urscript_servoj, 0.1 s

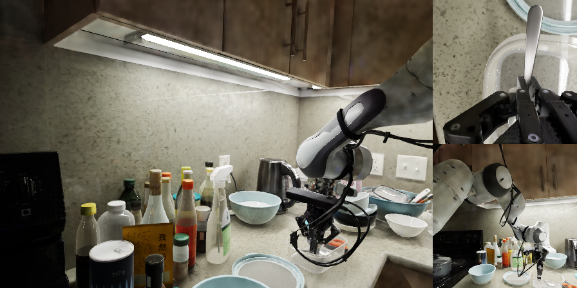R joints -11 35 0 -97 9 131 58, 657 -106 47, -2 12 -99, 96 28 1, 9. Camera 165 475 409, 89 -45 -9, -45 -89 3
servoj([-0.1857, 0.6182, -0.0052, -1.6956, 0.1638, 2.2803, 1.0068])
rq_move(230)

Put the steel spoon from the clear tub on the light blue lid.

servoj([-0.1797, 0.6312, -0.0114, -1.6800, 0.1650, 2.2760, 1.0138])
rq_move(255)
